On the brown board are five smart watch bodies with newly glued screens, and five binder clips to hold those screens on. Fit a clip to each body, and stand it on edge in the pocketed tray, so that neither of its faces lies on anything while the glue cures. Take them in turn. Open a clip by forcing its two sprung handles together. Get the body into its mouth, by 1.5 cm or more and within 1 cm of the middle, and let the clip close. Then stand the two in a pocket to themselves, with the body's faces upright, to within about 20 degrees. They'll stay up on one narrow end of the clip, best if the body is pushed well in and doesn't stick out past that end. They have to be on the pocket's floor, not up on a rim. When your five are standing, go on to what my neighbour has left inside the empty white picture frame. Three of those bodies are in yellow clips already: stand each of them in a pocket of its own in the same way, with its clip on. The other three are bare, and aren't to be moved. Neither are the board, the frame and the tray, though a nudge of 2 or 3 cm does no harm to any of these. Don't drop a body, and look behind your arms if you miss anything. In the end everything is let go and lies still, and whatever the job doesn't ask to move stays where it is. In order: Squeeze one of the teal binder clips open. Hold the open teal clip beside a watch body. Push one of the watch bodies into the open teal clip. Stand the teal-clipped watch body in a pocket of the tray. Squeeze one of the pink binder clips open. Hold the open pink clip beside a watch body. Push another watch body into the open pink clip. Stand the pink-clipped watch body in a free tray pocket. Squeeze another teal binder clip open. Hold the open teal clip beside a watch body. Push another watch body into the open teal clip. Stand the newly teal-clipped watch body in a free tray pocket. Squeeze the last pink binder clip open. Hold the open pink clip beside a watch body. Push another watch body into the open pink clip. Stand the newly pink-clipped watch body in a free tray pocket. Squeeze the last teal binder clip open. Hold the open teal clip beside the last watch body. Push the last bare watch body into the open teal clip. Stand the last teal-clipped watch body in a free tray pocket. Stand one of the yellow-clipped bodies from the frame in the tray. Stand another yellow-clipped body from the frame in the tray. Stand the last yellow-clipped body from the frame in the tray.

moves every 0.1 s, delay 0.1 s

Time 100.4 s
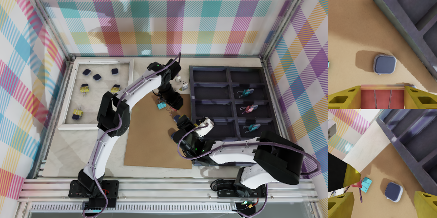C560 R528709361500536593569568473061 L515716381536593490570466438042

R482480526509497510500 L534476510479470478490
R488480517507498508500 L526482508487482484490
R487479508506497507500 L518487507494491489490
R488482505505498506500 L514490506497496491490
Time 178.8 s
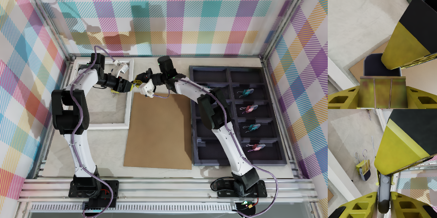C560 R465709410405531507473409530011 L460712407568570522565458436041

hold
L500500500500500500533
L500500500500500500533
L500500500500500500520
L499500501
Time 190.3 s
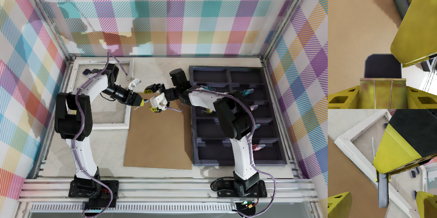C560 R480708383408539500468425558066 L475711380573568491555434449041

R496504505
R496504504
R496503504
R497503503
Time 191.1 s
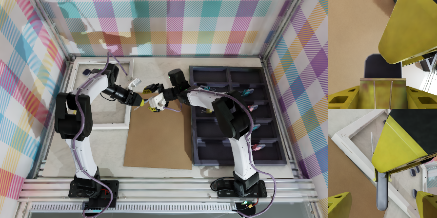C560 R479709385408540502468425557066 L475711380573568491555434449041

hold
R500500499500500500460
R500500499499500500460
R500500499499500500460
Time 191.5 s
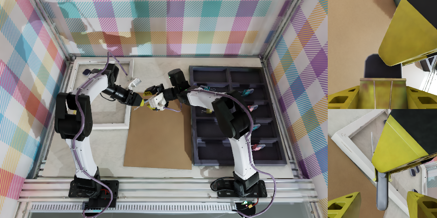C560 R479709385408540502468424557036 L475711380573568491555433449041

R501500499499500500479
R501500499499500500491
hold
hold
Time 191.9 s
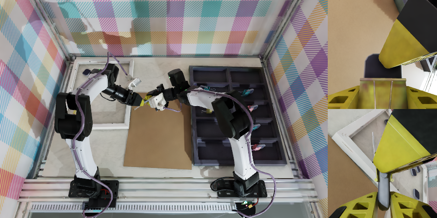C560 R479709385409541502468425558010 L475711380573568491555434449041

hold
L500500500500500501533
L500500500500500501533
L499500500500500501520
hold
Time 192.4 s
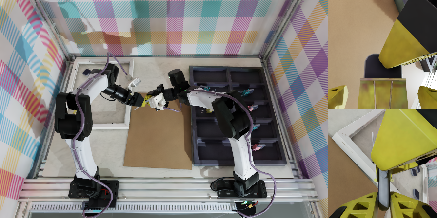C560 R479709385409541502468425558010 L475711380573568491555434449073

hold
hold
L487488501
L474477502
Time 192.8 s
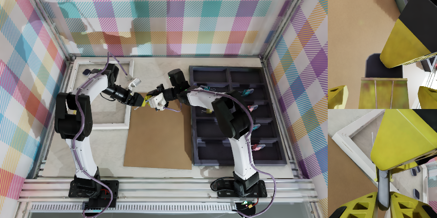C560 R479709385409541502468425558010 L475712380573568491556434450073

L455472503501499504485
L442474502500499508485
R524505493493507494491 L425497495497497522492
R548511485486514488491 L413516491493495534500
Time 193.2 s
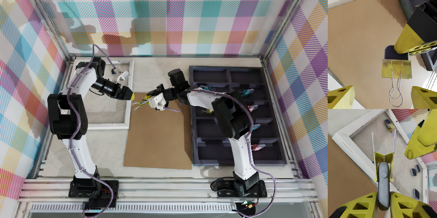C560 R480710384409541502468425558010 L460704385570572498562439451058

R570511476481520484491 L409527489491494538500
R582501478481524483491 L408527492491493539500
R584496479482524484491 L409524495491492538500
R584501475480523484491 L409521496491491537500
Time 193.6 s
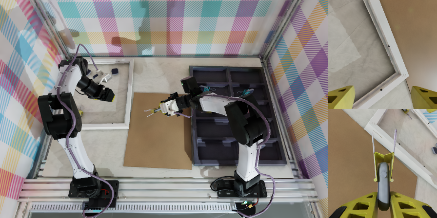C560 R499714376416553507470442576010 L433712386542591500584461462058

R584508469477522484491 L410519497490491536500
R585513464474521484491 L410518497490490534500
R584513462473520486491 L421517499490490529500
R583512460472519488491 L431515500491491525500
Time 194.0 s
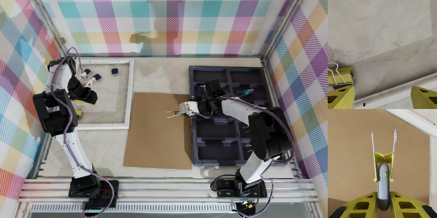C560 R524714370425565515484461591010 L407719387510599495595488473058

R582511459472517489491 L455507501495494517500
R580510458473516491491 L474500500497497511500
R573508463475515494491 L487495499499498507500
R566506468478515496491 L491494501500499505500
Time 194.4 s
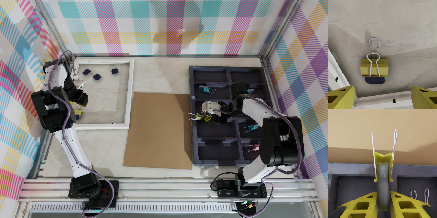C560 R551716365434573516505483598010 L394723387497599489598501478058

R540502474485508497491 L493495501500499504500
R517499479490501498491 L494495501500499503500
R501498484493497499491 L495496501
R499497487494497499491 L497497499
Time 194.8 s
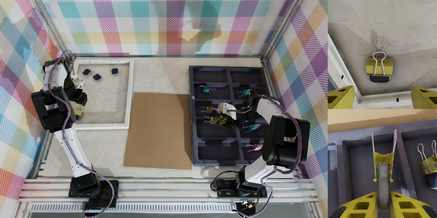C560 R564717361437576516518494598010 L393722387494599490598504479058

R499497489495497499491 L498499498
R499497490495498499491 L500500497
R499498490495498500491 L500500497
R499499491495499500491 L501501496
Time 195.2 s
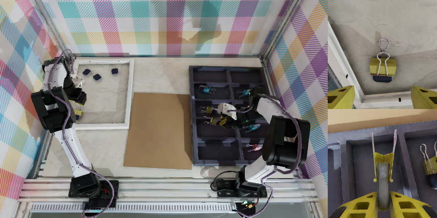C560 R564717360437577514516495599010 L392722388493599490598505479058

R499500493497499500491 L501501496
R500500496 L501501497
L501501498
hold
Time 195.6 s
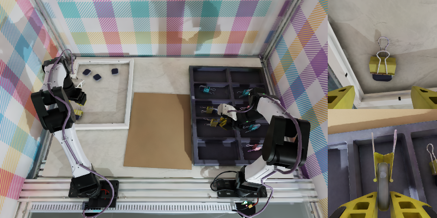C560 R564716358437577511515498599010 L392722387493599489598505479058

hold
hold
hold
R500513504502500500491 L498514501496502499500
R500526506504500499491 L495528501492503498500
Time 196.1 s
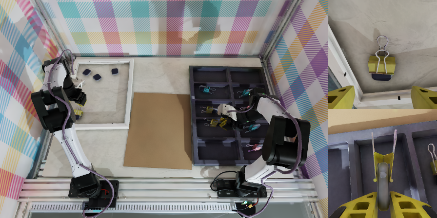C560 R564716358437577510515499599010 L392722387493599488598504479058

R499536503503500500491 L495533501493503498500
R498542497499500500491 L495530499496503499500
R499533499 L498519496499503500500
R500524502 L499516494501504500500
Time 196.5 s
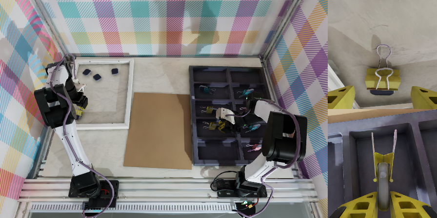C560 R564725357437577510514499599010 L391731386496598481598500480058

R500518501 L500517495500504500500
R499518498 L499514499501504500500
R499515496 L498511504502504501500
R499512497 L498514504501503500500
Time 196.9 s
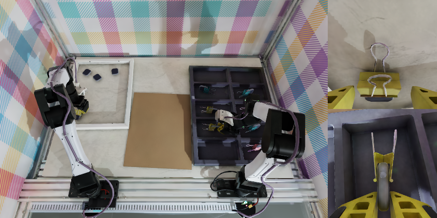C560 R564729358437577511514498599010 L392735384497598478598499480058

R499510498 L498514502500503500500
R499509497 L499512501500503500500
R499509496 L499508502501503500500
R499509496 L498505503502503501500
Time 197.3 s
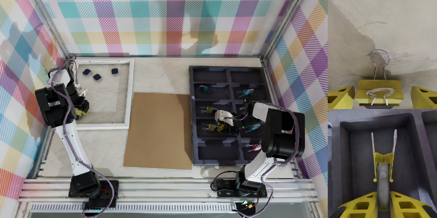C560 R564729358437577512514497599010 L392737384497597477598498480058

R499508496 L499505503502503501500
R499504498 L499505503502503501500
L499504502501503500500
L500502501
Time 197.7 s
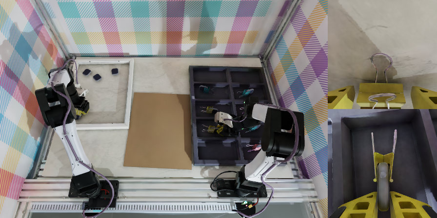C560 R564731357437577511514498599010 L391738384497598478598499479058

hold
hold
hold
hold
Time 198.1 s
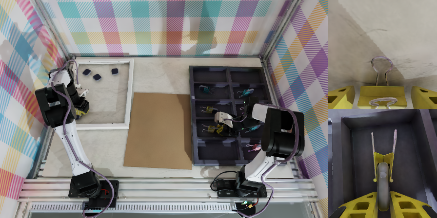C560 R564731357437577511514498599010 L391739385496598479597499477058

hold
R500500500500500500540 L500500499500500500492
R500500500500500500540 L500500499500500500492
R499501498498500500535 L500500500500500500489
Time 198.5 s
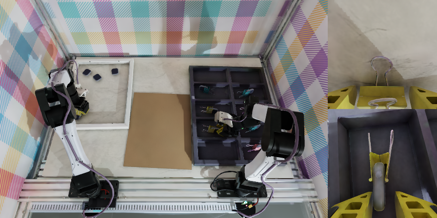C560 R564731360438577514515494599034 L391739385496598479597499477052

R498504484491500501508 L500499501500500500492
R497505482491500501500 L500499501500500500490
R497505480490499501500 L500499501500500500494
R500489480490499501500 L500499501500500500488
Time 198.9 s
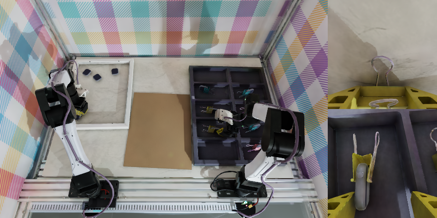C560 R564730362438577518515489598055 L391739385496598479597499477042

R504473479490499501500 L500499501500500500489
R498458480489502501511 L499491502502500501489
R493444490492504501511 L498483504505500502490
R468447503493511501505 L498468503506500502490
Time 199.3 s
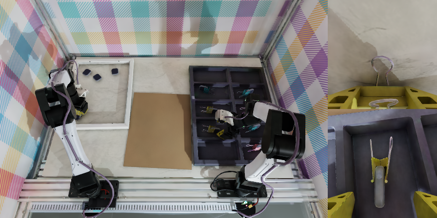C560 R563725358437577512515498599063 L391739385496598479597499477041

R444458507489518502500 L499453503508500503490
R428469508485523505500 L519442502515492500490
R428473517485529507500 L539436499520485497490
R431474526485533510500 L566447496524475489490
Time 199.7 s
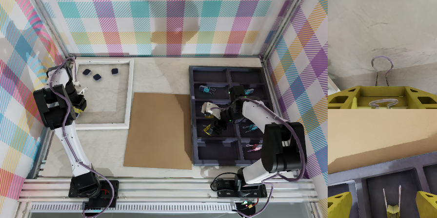C560 R544715357436577508523509597066 L392731384495599484598502479041

R429471531486534513500 L586462502528469481490
R426468535486532517500 L596475508527465473490
R423467540485530519500 L596477513525463468490
R420466543483528522500 L595475517522464463490
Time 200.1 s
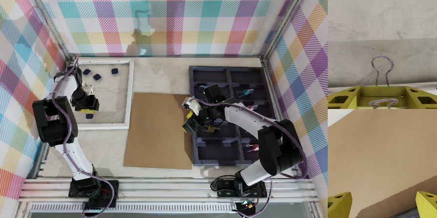C560 R521712359432572508543531585066 L416723378509600502600491503041

R418463542482526524500 L597471518519466459490
R422465539483522524500 L599468517513469455490
R425467537484518523500 L600465516509473452490
R438476533491513518500 L594464515504478453490
